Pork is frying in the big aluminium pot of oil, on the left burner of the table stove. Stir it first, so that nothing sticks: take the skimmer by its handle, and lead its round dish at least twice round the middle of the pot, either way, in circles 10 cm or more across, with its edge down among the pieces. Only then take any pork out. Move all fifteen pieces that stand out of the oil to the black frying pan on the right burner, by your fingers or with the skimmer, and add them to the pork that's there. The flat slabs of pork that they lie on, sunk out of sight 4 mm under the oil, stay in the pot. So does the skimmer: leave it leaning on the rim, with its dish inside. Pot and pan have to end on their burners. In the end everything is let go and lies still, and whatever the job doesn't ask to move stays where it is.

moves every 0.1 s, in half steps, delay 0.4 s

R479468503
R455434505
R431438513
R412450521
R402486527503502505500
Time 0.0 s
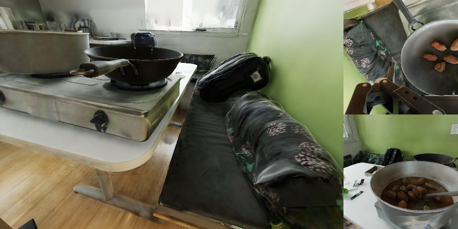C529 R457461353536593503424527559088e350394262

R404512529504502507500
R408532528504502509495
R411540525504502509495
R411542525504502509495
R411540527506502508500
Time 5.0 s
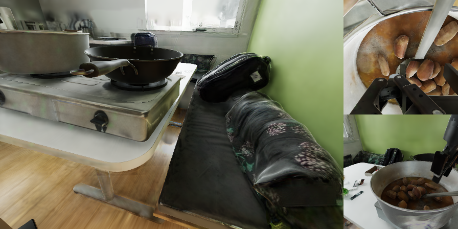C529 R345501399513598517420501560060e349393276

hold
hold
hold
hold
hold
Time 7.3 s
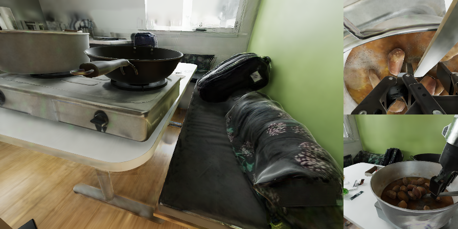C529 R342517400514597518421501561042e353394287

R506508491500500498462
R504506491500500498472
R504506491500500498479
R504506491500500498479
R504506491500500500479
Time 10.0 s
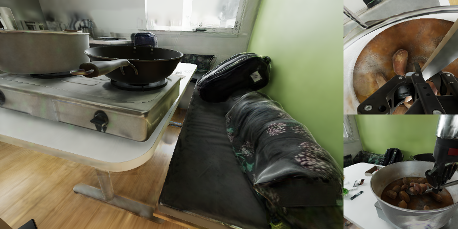C529 R344510401504600502429502571022e357394291

R503428546466514551490
R505428547466514551490
R507430545468514554490
R509430546470516554490
R512434544472516555490
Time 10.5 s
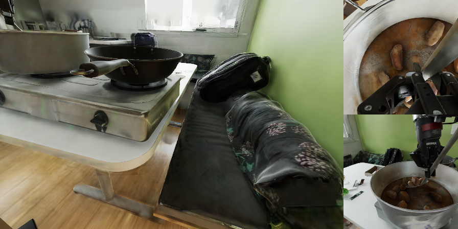C529 R348499407481597483440502580022e367398303

R514434543472518555490
R519438540474518555490
R521440538474518555490
R491450520481512541490
R464460505489504528490
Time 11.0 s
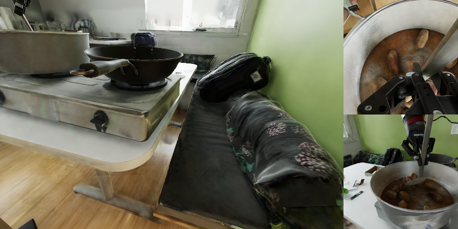C529 R354490414450582471451501587021e381407316

R442466492494500517490
R432464483495496511490
R436466478496496509490
R447472474498498508490
R457474475499500506490
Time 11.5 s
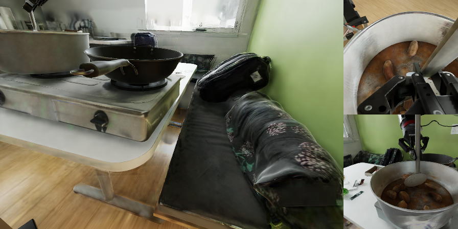C529 R355487417435569469458500591021e389413322

R465476477
R466478481
R465478483
R465480485
R470480488
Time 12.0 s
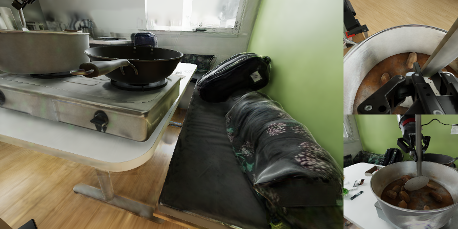C529 R348486415434568467456501590021e387412322

R474480489500502506490
R477478492500502506490
R479478495500502506490
R481478495500502506490
R481478495500502506490
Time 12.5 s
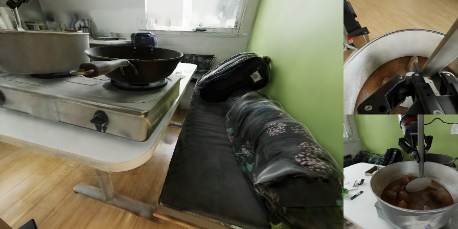C529 R346486413435568467456502590021e386410320

R485482494
R491488494
R497494495
R501498496
R503502497
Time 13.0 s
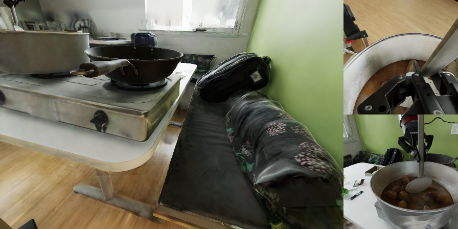C529 R344484413432566467457500590021e385410320

R502502499
hold
hold
hold
hold
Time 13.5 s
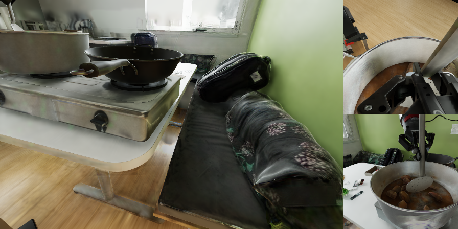C529 R343483412433566468458501591021e384409319

R502504500
R504508501
R504512501
R503516503
R503518505
